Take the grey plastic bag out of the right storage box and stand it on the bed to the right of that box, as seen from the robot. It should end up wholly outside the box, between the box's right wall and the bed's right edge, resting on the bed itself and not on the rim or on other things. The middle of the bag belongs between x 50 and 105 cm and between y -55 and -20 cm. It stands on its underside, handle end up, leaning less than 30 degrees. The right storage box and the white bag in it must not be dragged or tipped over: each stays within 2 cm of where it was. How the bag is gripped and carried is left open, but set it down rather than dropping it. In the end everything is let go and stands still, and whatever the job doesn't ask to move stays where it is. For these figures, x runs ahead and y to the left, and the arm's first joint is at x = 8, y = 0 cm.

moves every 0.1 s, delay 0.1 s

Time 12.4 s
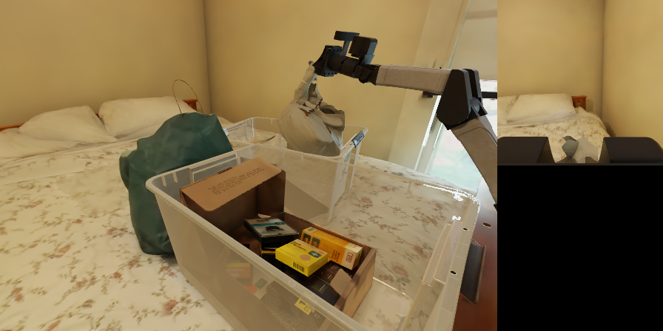C525 R561514502447479582584499554011

R520422480518501511490
R525415475520501513490
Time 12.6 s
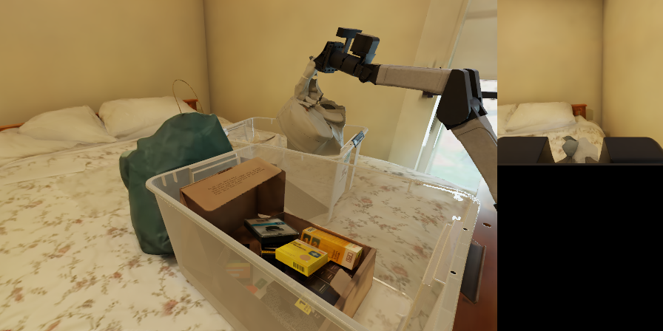C525 R561509501448473581584499554011

R524419476519501512490
R524424476517501511490
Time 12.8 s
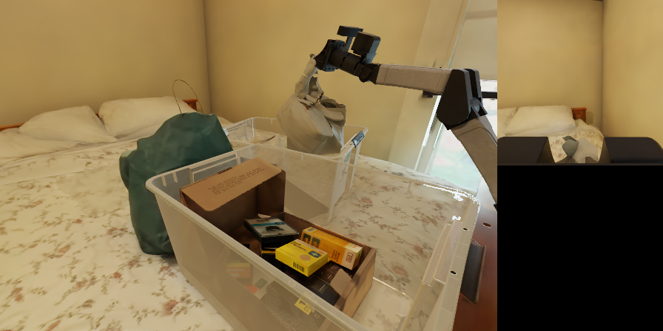C525 R561505501449467579584499554011

R522435479513501508490
R527417473519501512490
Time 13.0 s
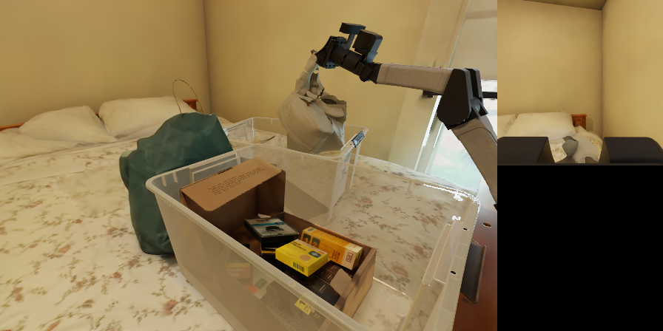C525 R561504501449467579584499554011

R527417473519501512490
R527420474518502511490
